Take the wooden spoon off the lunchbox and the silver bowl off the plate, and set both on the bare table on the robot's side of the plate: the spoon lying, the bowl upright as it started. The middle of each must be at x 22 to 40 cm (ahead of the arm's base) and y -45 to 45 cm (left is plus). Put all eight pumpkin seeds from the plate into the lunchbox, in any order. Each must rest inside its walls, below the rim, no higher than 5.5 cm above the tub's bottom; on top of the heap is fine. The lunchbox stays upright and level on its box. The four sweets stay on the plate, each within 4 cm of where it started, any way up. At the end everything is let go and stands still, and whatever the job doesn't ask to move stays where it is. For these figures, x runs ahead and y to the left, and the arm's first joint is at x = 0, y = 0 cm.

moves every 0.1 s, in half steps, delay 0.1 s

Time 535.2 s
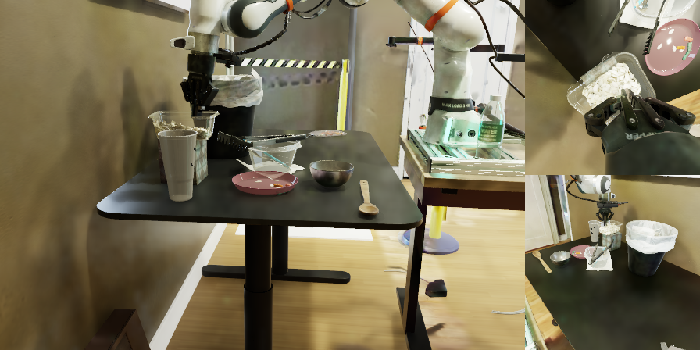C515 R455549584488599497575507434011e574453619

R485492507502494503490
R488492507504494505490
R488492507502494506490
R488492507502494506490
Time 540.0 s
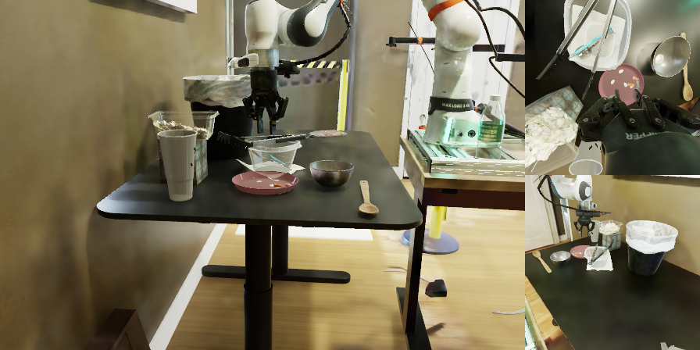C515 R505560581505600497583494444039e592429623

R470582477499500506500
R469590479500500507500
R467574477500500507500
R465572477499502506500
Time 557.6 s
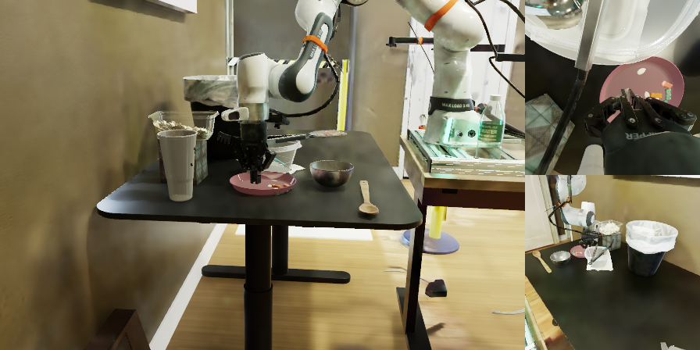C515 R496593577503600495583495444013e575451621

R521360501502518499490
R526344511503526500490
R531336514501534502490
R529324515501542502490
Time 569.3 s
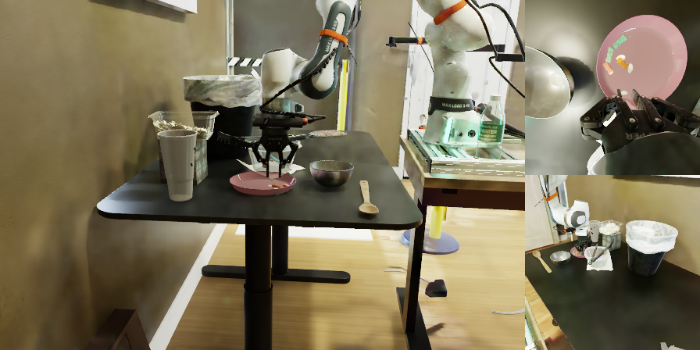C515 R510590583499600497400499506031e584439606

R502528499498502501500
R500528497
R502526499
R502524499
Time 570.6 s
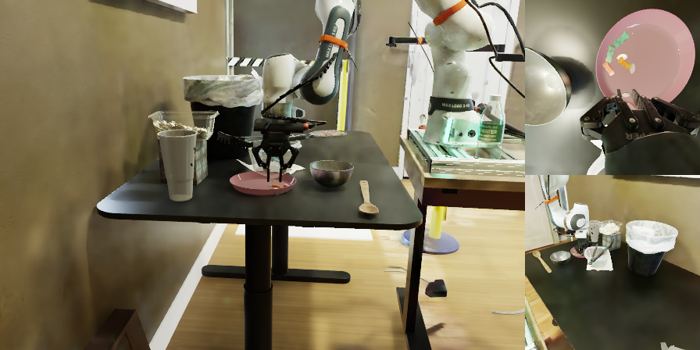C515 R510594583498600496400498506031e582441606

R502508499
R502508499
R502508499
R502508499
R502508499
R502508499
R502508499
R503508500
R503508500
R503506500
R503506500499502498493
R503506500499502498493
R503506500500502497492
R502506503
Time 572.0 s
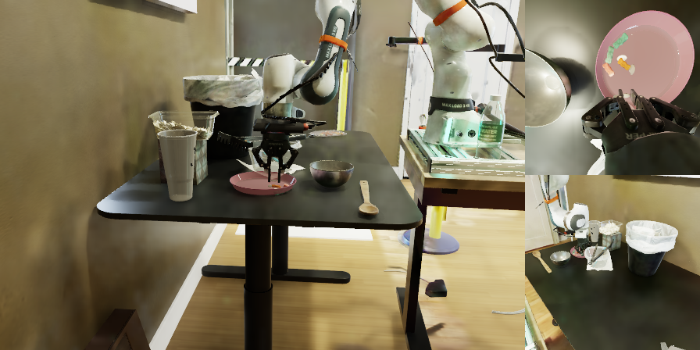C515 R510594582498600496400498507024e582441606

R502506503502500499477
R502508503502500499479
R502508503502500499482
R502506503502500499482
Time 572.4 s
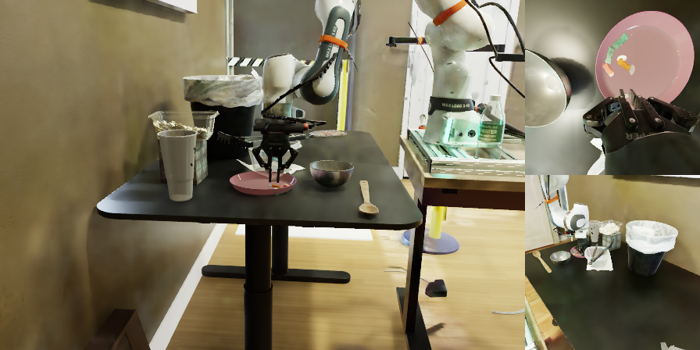C515 R510594582498600496400498507019e583440606

R502504503502500499482
R501500502
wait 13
R500474500
R498446497
R488402494503496500490
R480358493501492502490
R474324495502488503490
R483352498502488503490
R485352504505486504490
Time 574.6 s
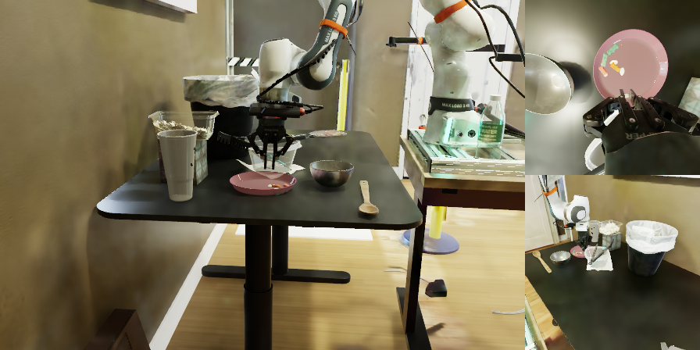C515 R506581580496600495400496505019e587434607

R486354508505484504490
R480344510505480504490
R461336512506480505490
R444334515506480505490
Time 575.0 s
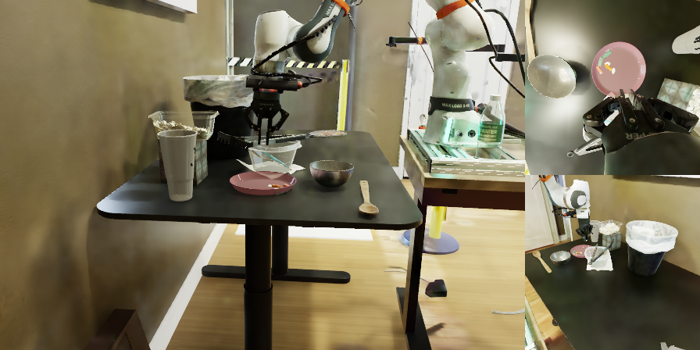C515 R501563580493600495400493498019e595427608

R421350518508480507490
R403370521508480507490
R399404522506480505490
R397434521505482504490
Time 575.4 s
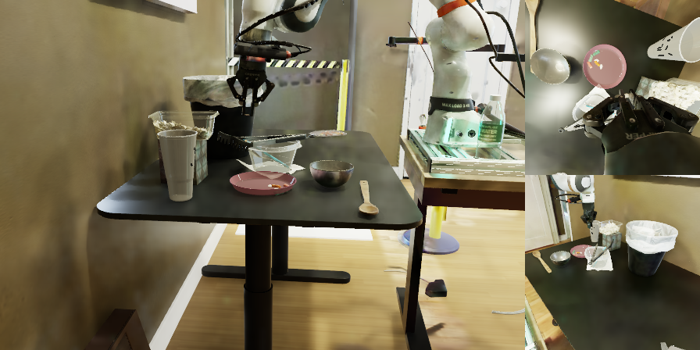C515 R489544581489599495401489490019e598424610

R396456519507484502490
R424474513506488501490
R423478511506488501490
R417476513507488502490
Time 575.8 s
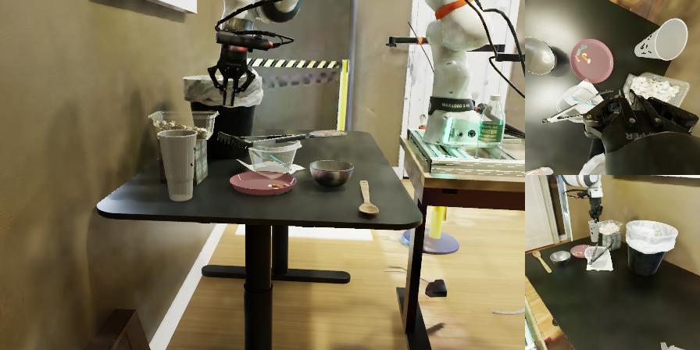C515 R476539583487599495402486484019e592429611

R405472517507486502490
R425470514507490502490
R424484515507490502490
R418496515507488502490
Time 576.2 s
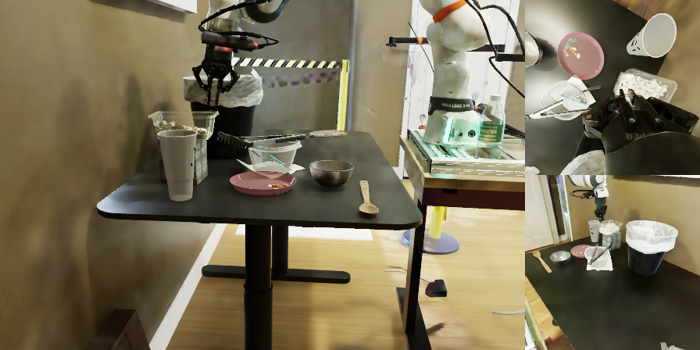C515 R465539584485599495403485479019e585436610

R411502515507486502490
R430498513507490502490
R443506514505490504490
R457510510505488504490
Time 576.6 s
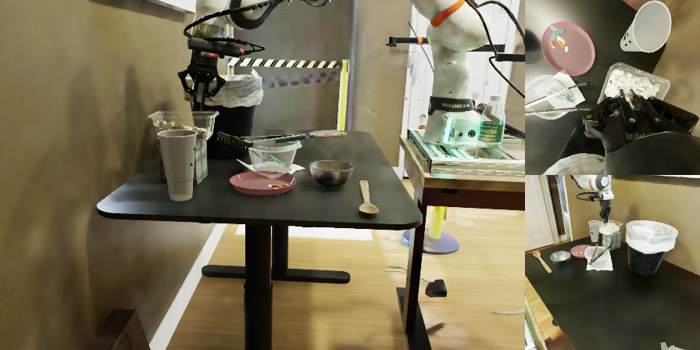C515 R455543585484599495405483475019e579445610

R464510510505488504490
R468506507505490504490
R474496505505492504490
R478490504506490505490
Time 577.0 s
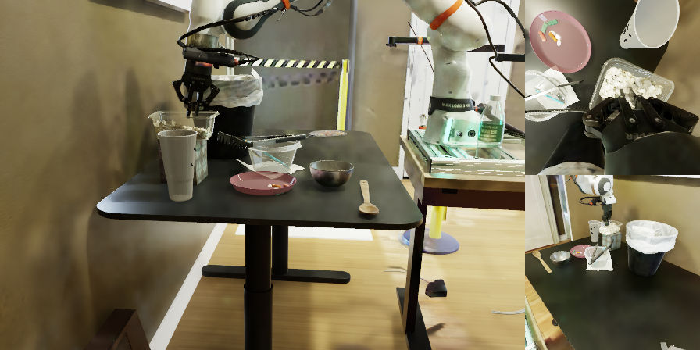C515 R451549586484599495406483471019e575451610

R481488505505490506490
R484486505505490506490
R484488505505490506490
R485486507505490506490
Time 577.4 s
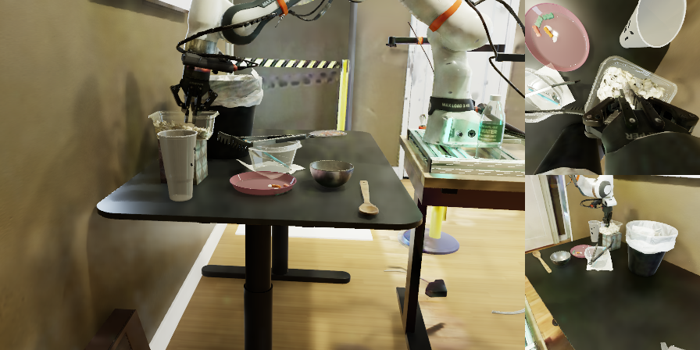C515 R450552586483598495407482468019e574454610

R485484507506488508490
R486484505507484510490
R489478506506486508514
R494476505505490506512
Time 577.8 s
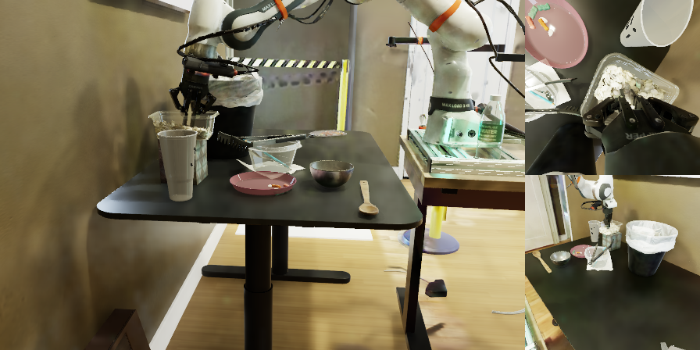C515 R448554586481598495409481464019e573455610

R496472505504494505512
R498470507505496504500
R499470506505496504500
R499470506505496504500
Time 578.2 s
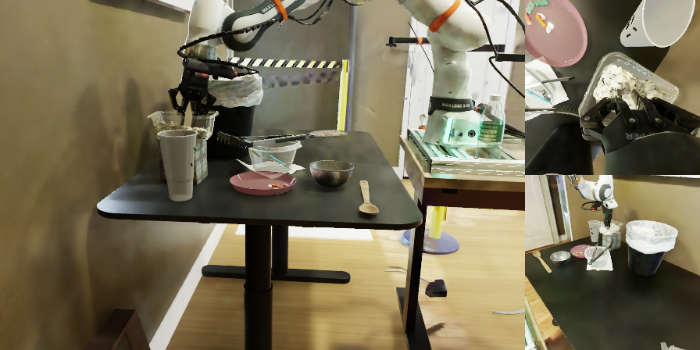C515 R448555586480598495410480462031e573455611

R501472504
R502474503
R505482504
R510492503
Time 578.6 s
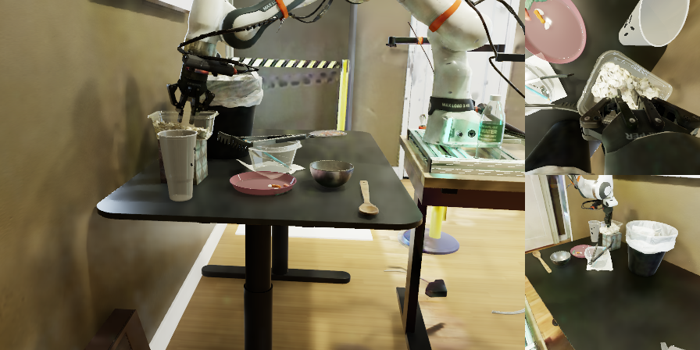C515 R446551586478597496411478460031e574454611

R512502503
R511506501
R506504501
R503502500
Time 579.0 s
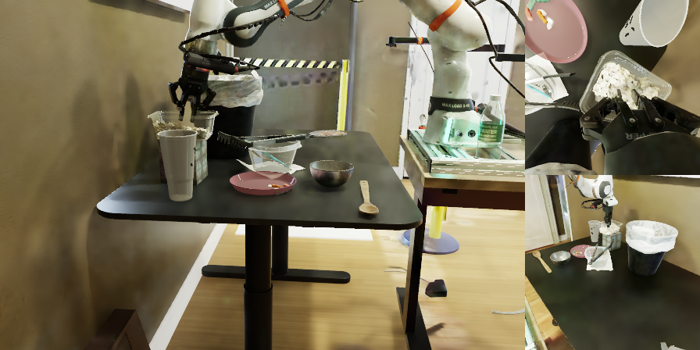C515 R447551587478598496411479460031e574453611

hold
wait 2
R506472498504496499500
R515446496508494501500
R545420486513490500500
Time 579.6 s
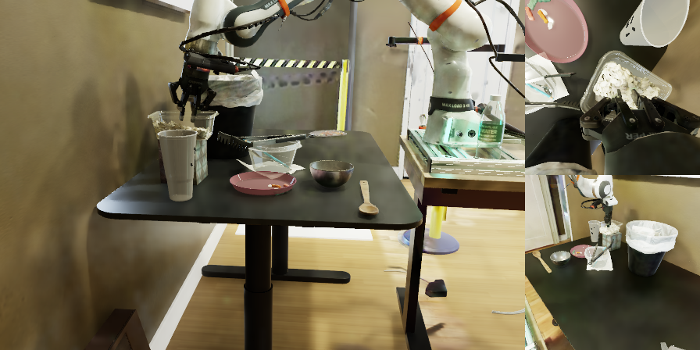C515 R448550587478598497411479459031e575451611

R577404476514488499500
R601426471514490499500
R612452472513492497500
R615478480513496497500
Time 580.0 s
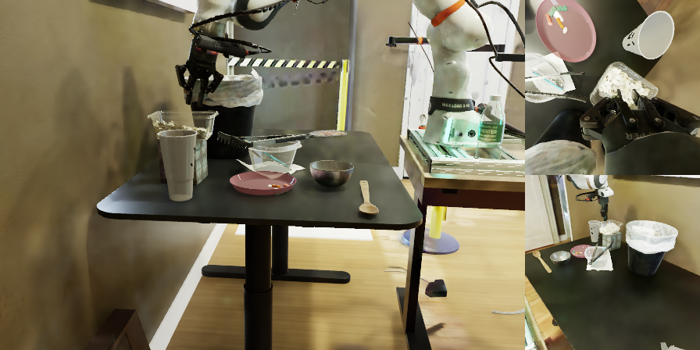C515 R455538582478597501414481452031e581441609

R582494492510500500500
R575500493508500504500
R573502490508500507500
R581502484509498506500
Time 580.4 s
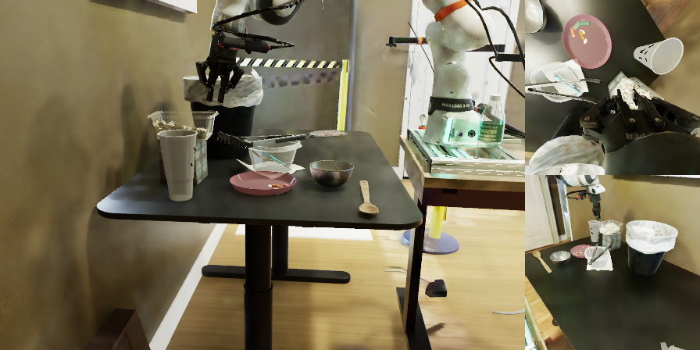C515 R470536579480598506416486448031e590431608

R560498487508500507500
R562500483508500507500
R565502483506500508500
R573508480508498507500
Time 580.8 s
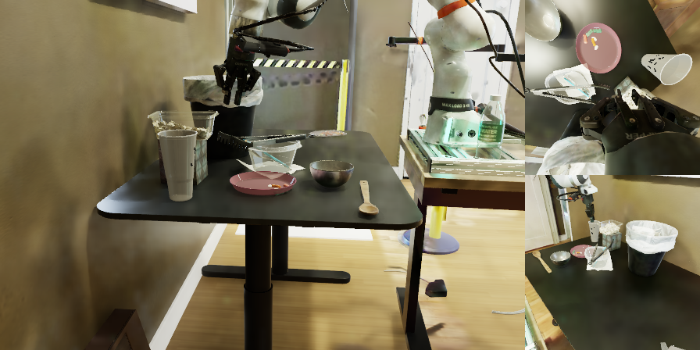C515 R482538576480597510418489445031e597425607

R552504486505500506500
R551512484505500506500
R549522482504498509500
R557532479506498508500
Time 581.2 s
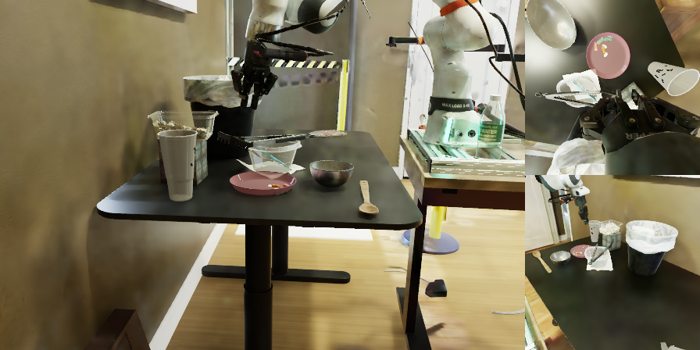C515 R493540573480597513419491442031e602421606

R539524482503500508500
R532534483503500508500
R523544485504498509500
R526560485506498508500
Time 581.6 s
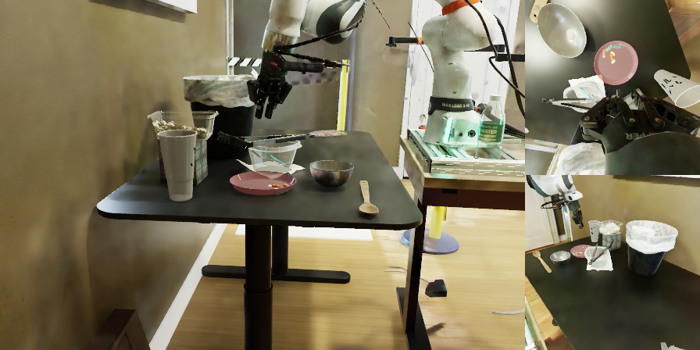C515 R502547571479596517421493439031e605420604

R513546485503500508500
R502558483502500506500
R491568484503498508500
R488586484505496506500
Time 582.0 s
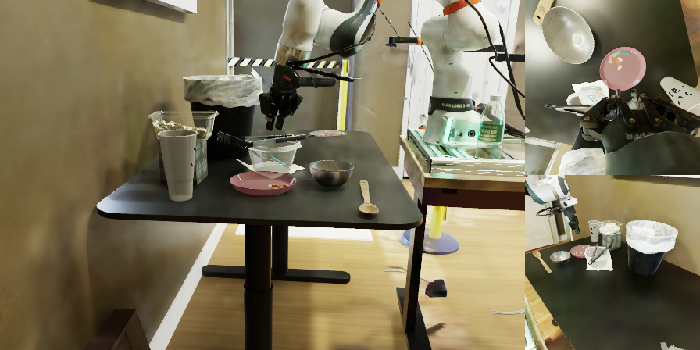C515 R509554570477595520423495437031e605421602

R482572486502498506500
R479576483502498506500
R478580484505498506500
R477586483506498508500
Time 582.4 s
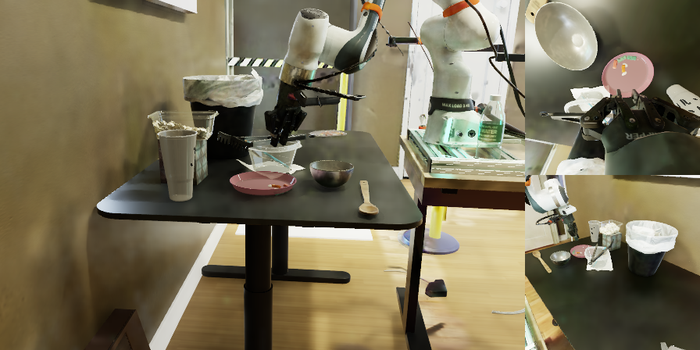C515 R512565570477595522425497434031e601424599

R474570482503498508500
R468566481504498509500
R461558482504498509500
R459554483506498508500
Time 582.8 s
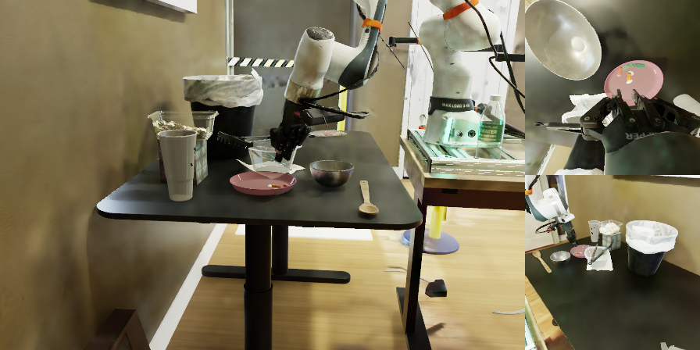C515 R515576570476594525427499432031e597429594

R460552480504498509500
R458540482503498508500
R457536483502500509500
R457530483499502508500
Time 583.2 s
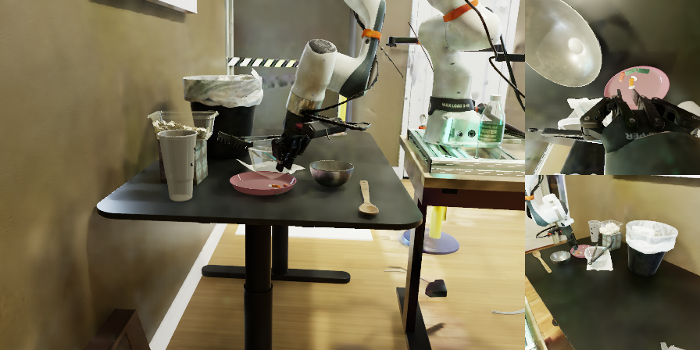C515 R516582570476593527428502431031e595433591

R456528486499502508500
R458528484499502508500
R458526484499502508500
R459526483499502508500
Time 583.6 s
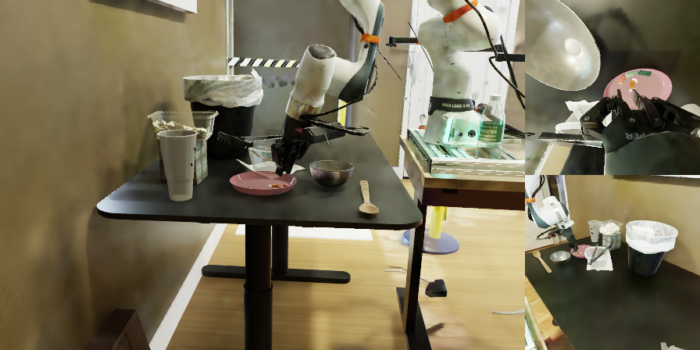C515 R516585570476593527428502431031e593435590

R459526483499500508500
R458520484499500508500
R459516486499502508500
R459512486499502508500
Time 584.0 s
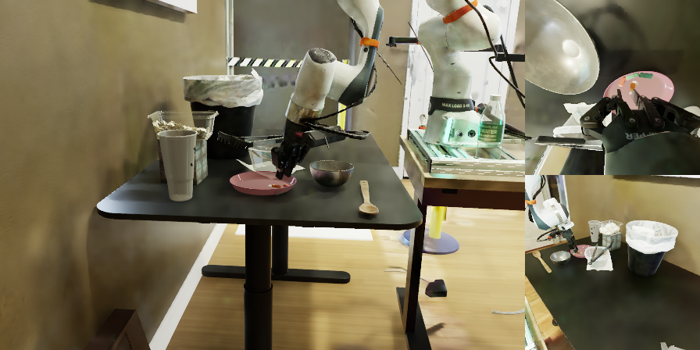C515 R516587570476593527428502431031e593436589

R458510484499502508500
R459508483499502508500
R461510485499502508500
R466510486498500507500
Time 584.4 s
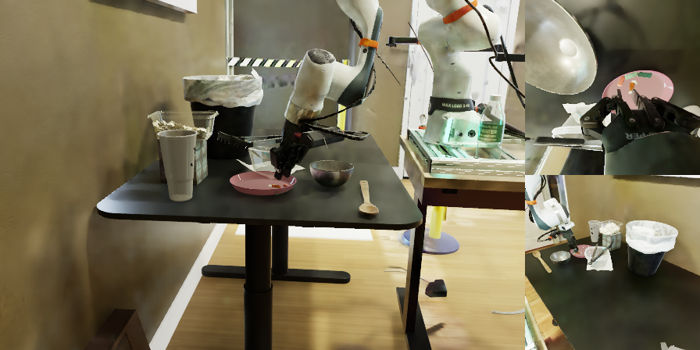C515 R514587569475593527428501431031e592437588

R474508489
R485504494
R492500499
hold
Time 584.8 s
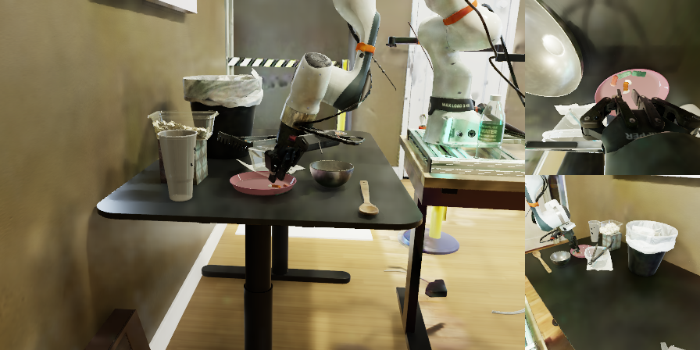C515 R510589568473592527428499431031e591439586

R503496500
R504496502
R506496501
R506496501
R506496501
R506496501
R506496501
R506496501
R504504502
R504510502
R504516502
R501522502
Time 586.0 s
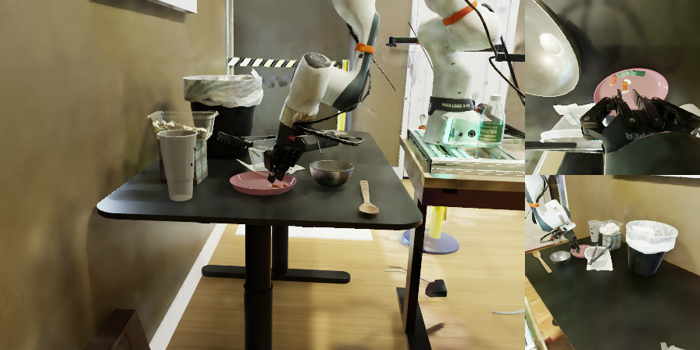C515 R510589567472592527428498431031e591440586

R501524502
R498526501
R496526501
R494522502
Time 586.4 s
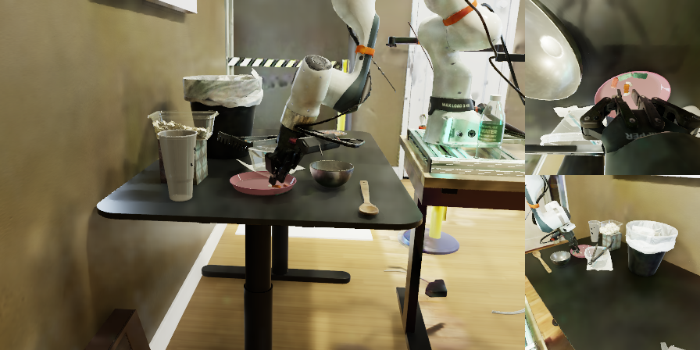C515 R511590568473593526428499431031e590440586

R493516500
R490512500501500502492
R489510499501500502492
R490510497501500502491
